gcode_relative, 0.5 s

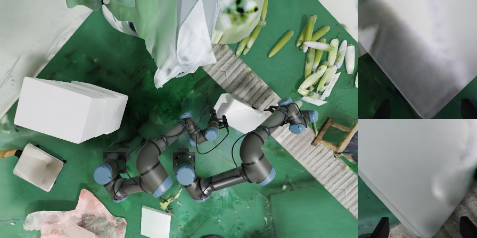R 342 -851 190, -7 57 -82, 95 28 11, 86. L 338 -485 194, 28 -28 -92, -93 -33 -18, 87. Camera 452 -213 1565, -10 0 -99, 1 -100 0

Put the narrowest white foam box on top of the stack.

T1 G91 G1 X-0.6 Y1.0 Z-21.7 A0.2 B0.0 C0.0 S76.2
T2 G91 G1 X0.1 Y-1.4 Z-21.5 A-0.1 B-0.1 C0.3 S76.2
